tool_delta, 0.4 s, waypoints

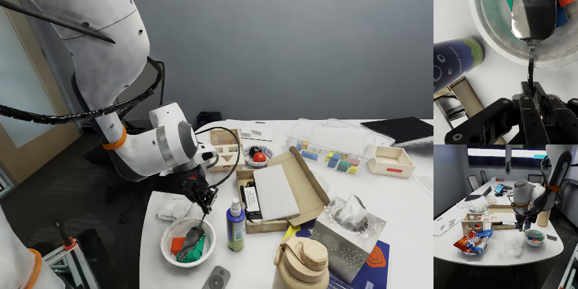R -56 527 454, 26 96 -13, -84 29 45, 9. Camera 602, -2 54 84, 100 5 0

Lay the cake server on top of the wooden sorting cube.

R498500500501500500491
